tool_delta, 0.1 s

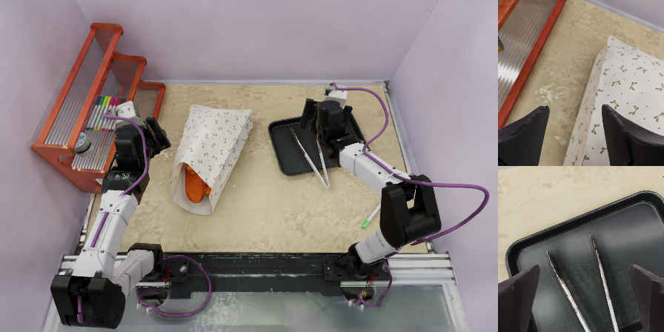R 235 806 604, 10 43 90, 99 7 -15, 88. L -277 741 495, -13 38 92, 93 -27 24, 57. Camera 977, 0 88 47, 100 0 0

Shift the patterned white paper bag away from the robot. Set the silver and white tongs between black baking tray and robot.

R491509477509489490499 L479480463490491516485
